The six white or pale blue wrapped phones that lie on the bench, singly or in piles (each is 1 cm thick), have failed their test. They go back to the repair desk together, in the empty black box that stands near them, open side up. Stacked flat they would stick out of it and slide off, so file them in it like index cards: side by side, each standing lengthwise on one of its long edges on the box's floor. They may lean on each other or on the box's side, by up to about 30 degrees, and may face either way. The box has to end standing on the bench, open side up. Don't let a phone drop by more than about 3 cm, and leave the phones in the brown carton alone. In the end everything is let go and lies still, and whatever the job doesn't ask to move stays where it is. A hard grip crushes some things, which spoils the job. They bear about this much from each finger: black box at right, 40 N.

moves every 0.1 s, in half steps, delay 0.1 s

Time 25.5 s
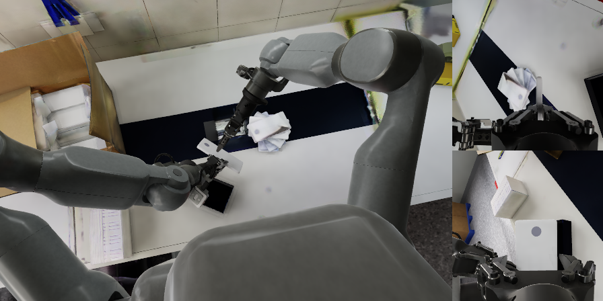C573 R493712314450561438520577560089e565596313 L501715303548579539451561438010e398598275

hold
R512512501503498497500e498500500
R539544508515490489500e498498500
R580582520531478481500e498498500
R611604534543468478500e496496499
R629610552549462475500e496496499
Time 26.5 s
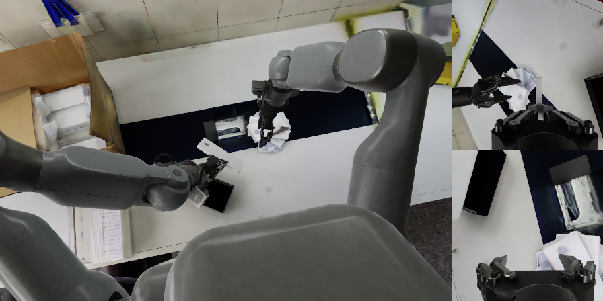C573 R531745333489595471497528596089e564594313 L501715303548579539451561438010e398598275

R555534571538452497500e496496499
R532520553531458501500e496496499
R518512535520468501500e498496500
R508504518510480500500e498498500
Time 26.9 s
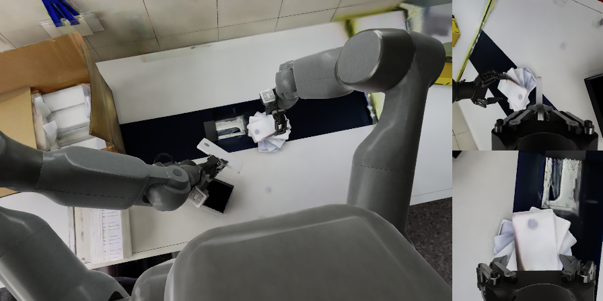C573 R541751347497600495466503594089e563594312 L501715303548579539451561438010e398598275

R501502506504492501500e498498500
hold
hold
hold
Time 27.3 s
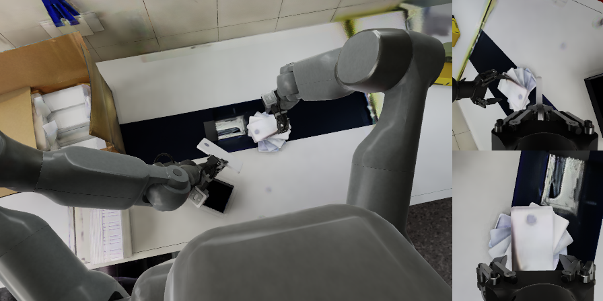C573 R542752349496600498460500592089e563593312 L501715303548579539451561438010e397599275

hold
L460560453474488504491e479530495
L393656342422468508491e440584475
L408630364435474507491e450572477
L434592377450480504491e462558478
L472540438475490502491e481530487
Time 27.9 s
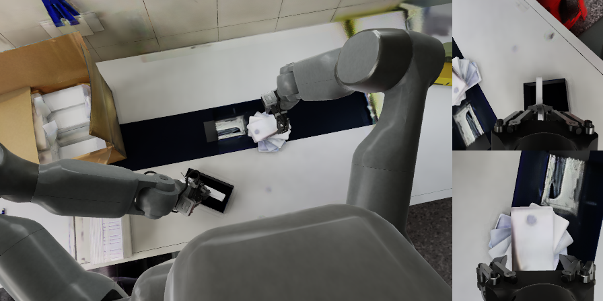C573 R542752349496600498460500592089e563593312 L486736280541590512461530413010e390609272

L481526460485494502491
hold
hold
hold
